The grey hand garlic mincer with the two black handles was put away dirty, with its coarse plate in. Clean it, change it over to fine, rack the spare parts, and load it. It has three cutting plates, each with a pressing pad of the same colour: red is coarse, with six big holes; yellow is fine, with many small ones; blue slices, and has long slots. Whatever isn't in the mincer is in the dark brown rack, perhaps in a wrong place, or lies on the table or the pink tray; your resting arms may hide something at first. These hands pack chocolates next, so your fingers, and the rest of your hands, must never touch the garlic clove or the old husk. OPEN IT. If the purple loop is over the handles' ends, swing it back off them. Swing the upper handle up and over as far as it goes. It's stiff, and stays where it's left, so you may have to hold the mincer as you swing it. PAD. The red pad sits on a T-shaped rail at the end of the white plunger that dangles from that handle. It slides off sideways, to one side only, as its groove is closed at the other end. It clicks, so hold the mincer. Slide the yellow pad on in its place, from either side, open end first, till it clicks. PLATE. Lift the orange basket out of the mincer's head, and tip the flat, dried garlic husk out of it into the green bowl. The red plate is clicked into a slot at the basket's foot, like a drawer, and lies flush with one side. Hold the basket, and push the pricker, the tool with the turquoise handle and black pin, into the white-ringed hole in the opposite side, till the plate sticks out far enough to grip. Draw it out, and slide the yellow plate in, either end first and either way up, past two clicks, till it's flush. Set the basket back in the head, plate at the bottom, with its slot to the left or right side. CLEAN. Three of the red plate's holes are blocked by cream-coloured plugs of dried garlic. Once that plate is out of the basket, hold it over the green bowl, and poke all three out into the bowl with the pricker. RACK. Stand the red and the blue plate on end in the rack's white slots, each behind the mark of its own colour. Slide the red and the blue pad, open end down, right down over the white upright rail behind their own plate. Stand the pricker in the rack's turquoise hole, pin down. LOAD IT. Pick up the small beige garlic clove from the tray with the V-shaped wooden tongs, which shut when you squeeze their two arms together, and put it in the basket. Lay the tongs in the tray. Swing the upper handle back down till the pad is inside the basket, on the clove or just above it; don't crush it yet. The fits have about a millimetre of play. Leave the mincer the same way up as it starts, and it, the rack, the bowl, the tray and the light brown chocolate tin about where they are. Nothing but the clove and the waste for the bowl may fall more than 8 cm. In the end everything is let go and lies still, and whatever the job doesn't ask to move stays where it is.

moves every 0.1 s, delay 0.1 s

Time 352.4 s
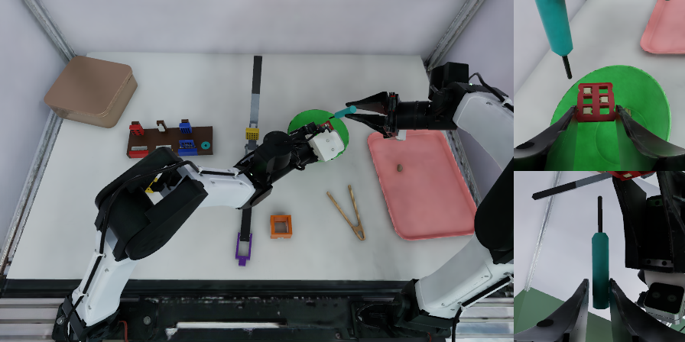C564 R549631347414543529489540409015 L542652349580505559551547428035

R501507499497501498490 L498496502
R501506499 L498496502
R500504499 L499496501
R500503499 L499496500
R500503499 L500496500
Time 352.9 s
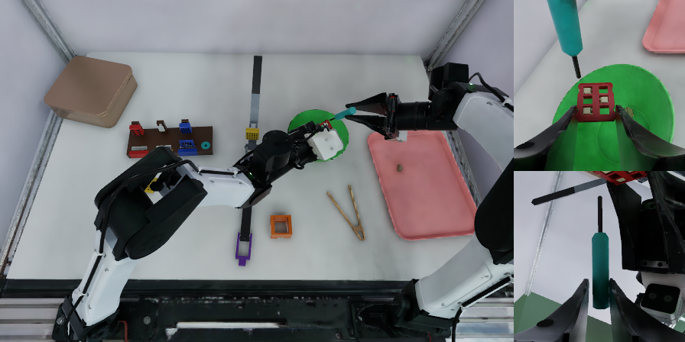C564 R549632347416545529490539409015 L542652349580505560551547428035

R500502499 L500497500
R499502499 L500497500
L500497500
L500497500
L500497500
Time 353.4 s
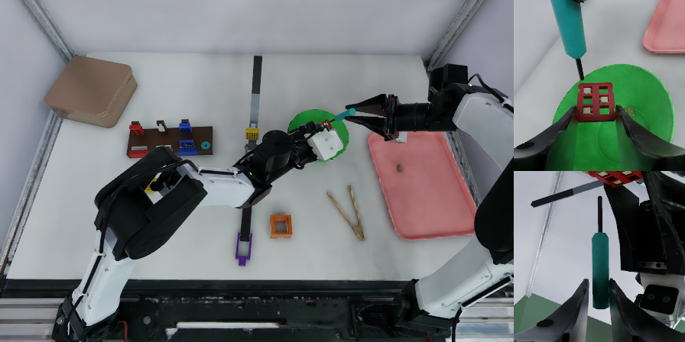C564 R549633347416545529489538408015 L542652349580505560551547428035

L500497500
L500497500
R501502501500499501490 L500497499
R501505502 L500497500
R501508502500499502490 L500497500
R500511502499499503490 L500497500
R500513503499499504490 L500498500
R500511503499499504490 L500497500
R501509504500499503490 L500498500
R500507504500499503490 L500498500
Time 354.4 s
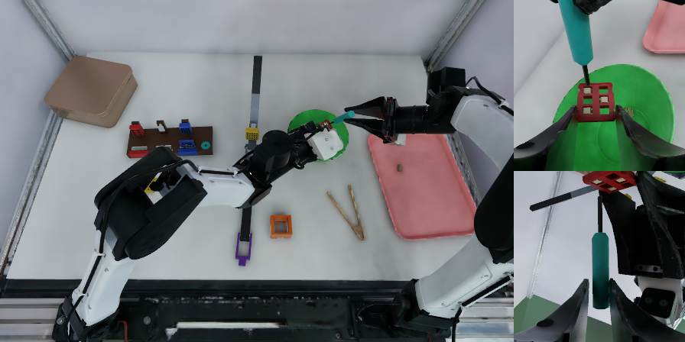C564 R549634346416545528489537408015 L542652349580505560551547428035

R500506503500499503490
R500506503500499503490
R500506503500499503490
R500505503500499503490
R500503502
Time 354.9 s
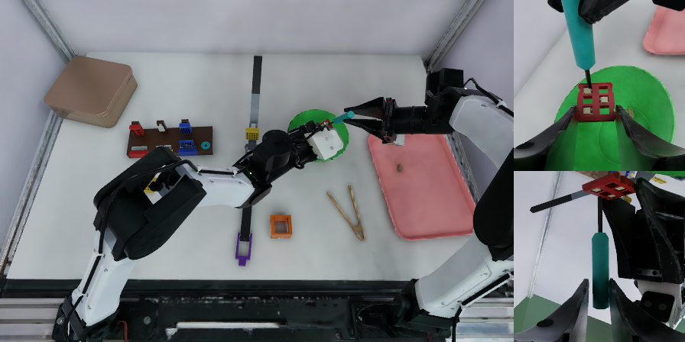C564 R549636347415545528489537408015 L542651349580504560551547428035

hold
R501498500
hold
hold
hold
